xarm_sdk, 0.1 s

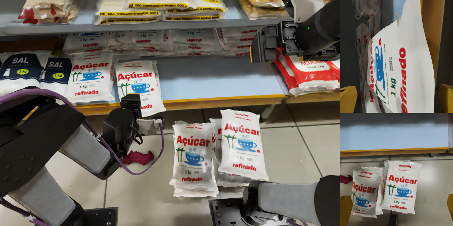R 271 -272 309, 46 1 -89, -1 -100 -1, 93. L 326 65 56, 90 -26 -35, -38 -4 -93, 79. Camera -49 -7 603, 54 -4 -84, -7 -100 1
right.set_servo_cartesian([271.3, -272.2, 308.6, -179.2, -27.4, -0.9])
right.set_gripper_position(850)
left.set_servo_cartesian([325.9, 64.8, 56.2, -111.0, -7.4, -103.0])
left.set_gripper_position(722)

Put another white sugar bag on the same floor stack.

right.set_servo_cartesian([271.2, -272.2, 308.6, -179.2, -27.4, -0.9])
left.set_servo_cartesian([318.3, 67.9, 50.5, -113.3, -8.1, -102.8])
left.set_gripper_position(729)
